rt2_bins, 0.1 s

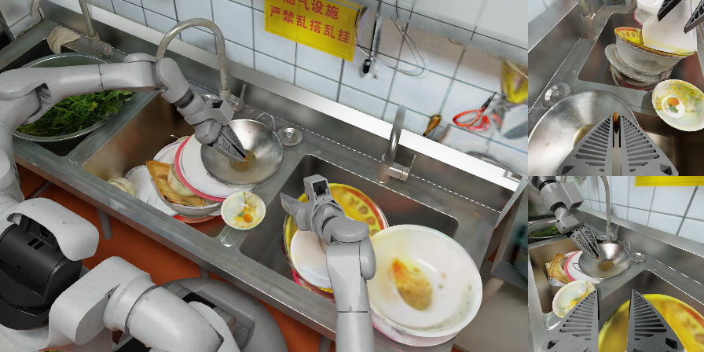R 510 -165 386, 53 62 -58, 76 -65 0, 56. L 591 52 325, 19 -55 -81, -97 -22 -8, 10. Camera -174 -462 1418, 53 30 -79, 50 -86 1

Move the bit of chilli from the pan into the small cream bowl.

0 128 128 128 128 128 128 135 113 120 131 118 126 137 239
